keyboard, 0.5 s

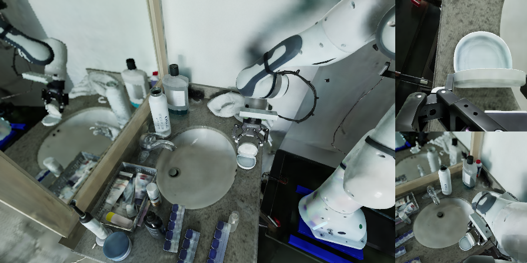R 213 658 506, -11 80 -59, -98 3 22, 79. Camera 700, 0 73 68, 100 0 0

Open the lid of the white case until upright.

> a1 x13
